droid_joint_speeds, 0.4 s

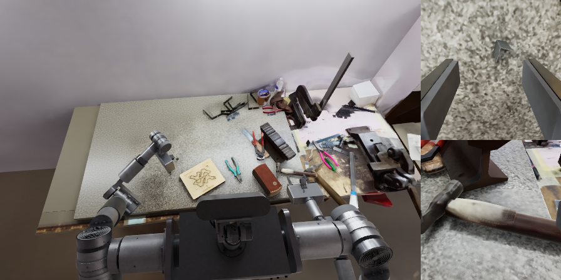R joints 60 -72 -77 -119 27 25 -7, 360 -416 85, 91 1 -41, 2 -100 2, 80. L joints -125 -81 138 -93 -37 111 5, 483 275 58, -7 0 -100, -85 -52 6, 37. Camera -95 45 1246, 53 -2 -85, -7 -100 -2

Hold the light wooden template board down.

[0.00, 0.00, 0.00, 0.00, 0.00, 0.00, 0.00, 0.00, 0.08, 0.02, 0.10, -0.26, 0.14, 0.00, 0.33, 0.55]
